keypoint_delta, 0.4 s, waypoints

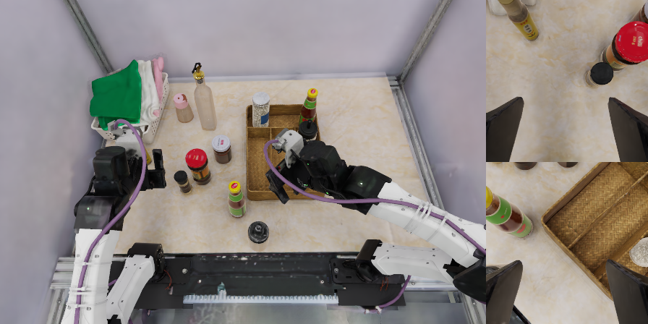R 78 739 380, -58 58 56, 69 -1 72, 85. L -290 722 394, 0 58 82, 100 1 0, 88. Camera 952, -3 87 50, 100 4 0

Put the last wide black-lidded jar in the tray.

R448509432489496404420500458 L500500500
